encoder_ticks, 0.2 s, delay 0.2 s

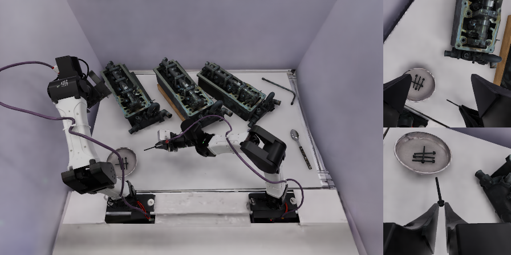R joints 58 114 63 34 -32 -26, 219 190 118, -2 97 -24, 96 9 27, 10. L joints 17 85 106 -73 -5 -25, 317 404 311, 55 26 -80, 63 -75 19, 86. Camera -169 40 963, 49 0 -87, -1 -100 -1
2705,3341,2764,2437,1681,1752,10,2242,3020,3250,1218,1996,1769,86

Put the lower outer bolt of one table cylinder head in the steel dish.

2762,3432,2937,2306,1728,1830,0,2242,3020,3250,1218,1996,1769,86
